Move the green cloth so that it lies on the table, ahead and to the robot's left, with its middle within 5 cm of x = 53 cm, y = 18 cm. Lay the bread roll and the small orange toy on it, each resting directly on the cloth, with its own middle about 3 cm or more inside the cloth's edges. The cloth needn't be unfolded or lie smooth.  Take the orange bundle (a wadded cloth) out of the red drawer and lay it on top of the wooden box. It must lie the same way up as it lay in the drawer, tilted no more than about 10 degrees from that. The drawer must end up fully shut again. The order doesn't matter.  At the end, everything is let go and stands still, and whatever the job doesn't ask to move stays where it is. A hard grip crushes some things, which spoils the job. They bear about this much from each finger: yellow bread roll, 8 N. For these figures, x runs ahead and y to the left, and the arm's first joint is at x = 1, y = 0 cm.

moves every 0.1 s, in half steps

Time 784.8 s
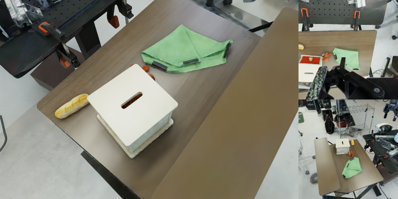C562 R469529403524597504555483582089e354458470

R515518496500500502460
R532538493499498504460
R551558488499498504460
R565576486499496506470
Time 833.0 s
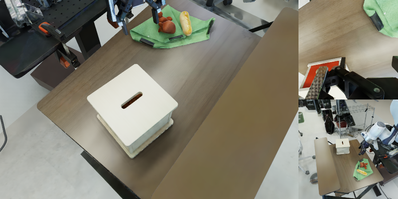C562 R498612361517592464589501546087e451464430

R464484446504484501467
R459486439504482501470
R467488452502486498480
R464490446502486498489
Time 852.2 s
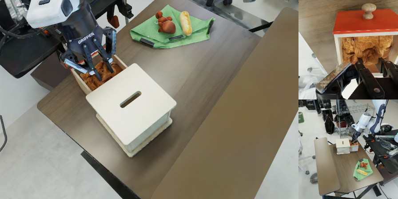C562 R476614329525593472575499566031e425466391

R491474509
R491474509
R493476507
R493480503
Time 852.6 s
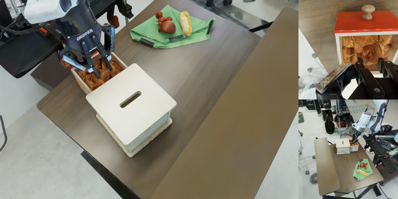C562 R475612329524593473575500566031e424464393

R495488503
R498496502
R500504502
R502506500
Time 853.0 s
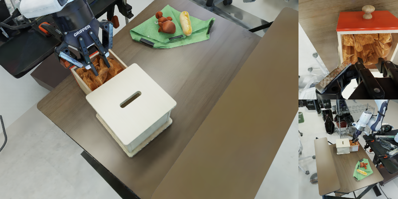C562 R474610330524593473575500566031e422462394

R504506499
R504506499
R504506499
R504506499
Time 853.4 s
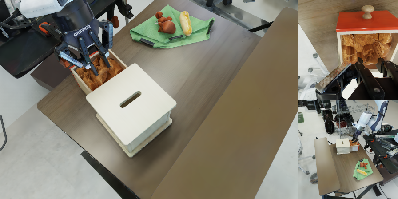C562 R474610330523593473575500566030e422462394

R504506499
R505506497500500500471
R505506497500500500473
R505504497500500500473
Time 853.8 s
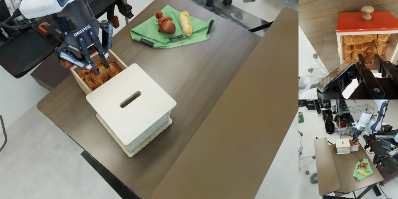C562 R474610330523593473575500566027e422462394

R505502495500500500473
R508496491509500508490
R510490489518500515490
R508482485525500522490
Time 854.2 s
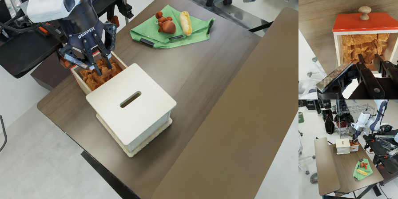C562 R476611330519596479576499566027e420462393

R505474483526500524490
R503468482526498524490
R502466488528498525490
R503468494528498525490
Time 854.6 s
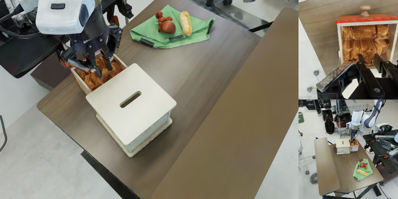C562 R476608328505599492576501565027e415462391

R504470499531496523490
R502468502531496521490
R501466506531498519490
R496458510522498512490
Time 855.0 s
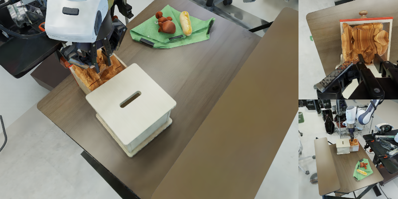C562 R476602328493600504576503565027e416462391

R491452517514498504490
R491446519501496492490
R486436522492496485490
R487428520483496479490
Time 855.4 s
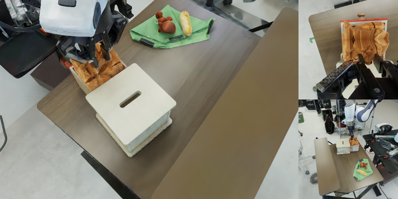C562 R476596327494600505576501565027e415460394

R487422520474498474490
R489424517470498471490
R492424513468498471490
R500430502468496471490
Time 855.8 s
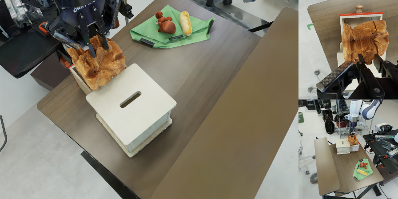C562 R478587327507599492576500565027e411453402

R506438491468496473490
R521458473468498473490
R536472455468498473490
R541498446477498480490
